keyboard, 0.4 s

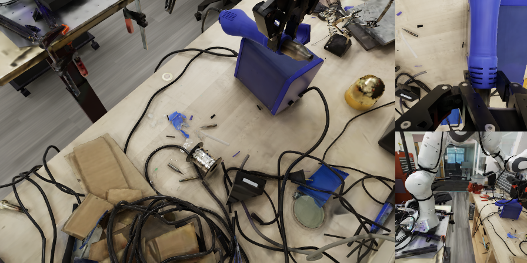R 151 350 364, 8 99 -6, 81 -3 58, 36. Camera 555, 0 89 45, 100 0 0

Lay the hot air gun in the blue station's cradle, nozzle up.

> d38 r4 w25 k2 l2 x36
